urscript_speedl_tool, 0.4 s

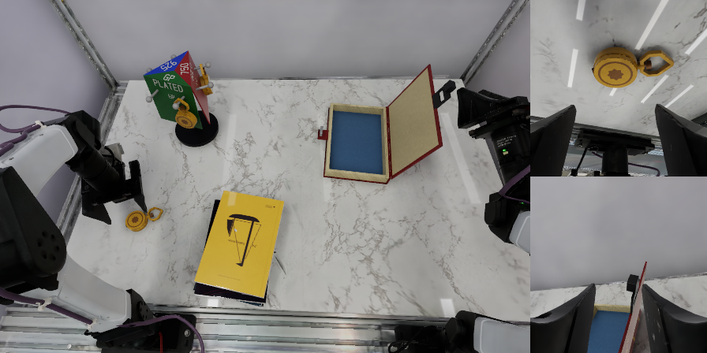R 372 422 402, -8 -26 96, 94 29 16, 47. L -361 637 266, 1 100 -4, 95 0 32, 81. Camera 704, -4 87 48, 100 5 0

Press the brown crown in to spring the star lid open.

speedl(in_tool([0.000, 0.000, 0.000, 0.00, 0.00, 0.00]), a=5) # right
rq_move(122) # right
speedl(in_tool([-0.010, 0.000, 0.031, 0.00, -0.03, 0.02]), a=5) # left
rq_move(18) # left
